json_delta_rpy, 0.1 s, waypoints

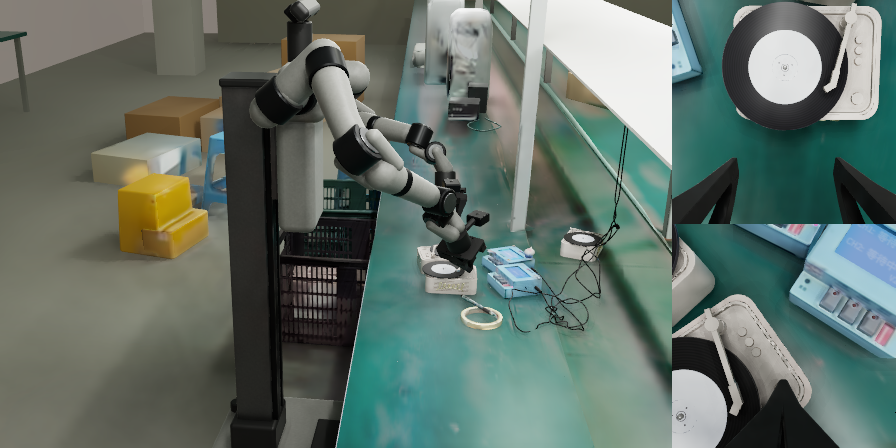R 456 -73 67, 31 45 -84, 82 -57 0, 0. L 396 155 102, 6 -38 -92, -98 -18 0, 60. Base. Camera 373 -1906 840, -13 93 -34, 99 13 0

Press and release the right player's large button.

{"right": {"position": {"x": 2.5, "y": -2.1, "z": -2.9}, "rotation": {"roll": -0.3, "pitch": -0.3, "yaw": -0.1}}, "left": {"position": {"x": 0.3, "y": 0.9, "z": 0.2}, "rotation": {"roll": 0.3, "pitch": 0.1, "yaw": 0.2}}, "base": {"forward": -0.3, "left": -0.8, "turn_left": 0.0}}
